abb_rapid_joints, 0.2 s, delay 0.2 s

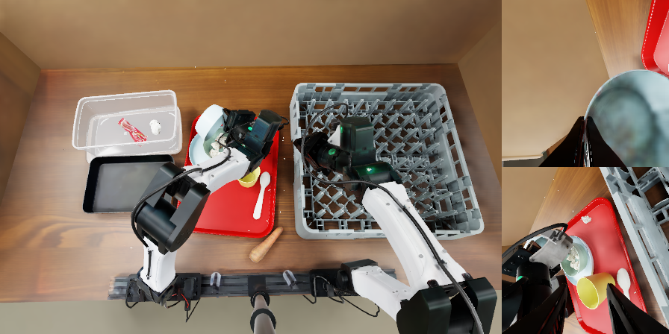R joints 7 74 50 -22 -24 54, 340 -131 194, 57 50 -65, -34 -58 -74, 38. L joints -37 119 75 6 -64 89, 475 73 161, 82 50 -27, -48 35 -81, 4. Camera 34 8 862, 35 -1 -94, -3 -100 0
T_ROB_R: MoveAbsJ [7.3,74.0,50.1,-21.6,-23.6,53.8], vmax, fine, tool0;
T_ROB_R: g_MoveTo 37.8;
T_ROB_L: MoveAbsJ [-36.5,119.0,75.0,6.3,-64.2,89.1], vmax, fine, tool0;
T_ROB_L: g_MoveTo 4.2;

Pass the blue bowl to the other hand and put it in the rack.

T_ROB_R: g_MoveTo 39.0;
T_ROB_L: MoveAbsJ [-38.0,119.5,68.3,20.1,-69.8,103.4], vmax, fine, tool0;
T_ROB_L: g_MoveTo 0.0;
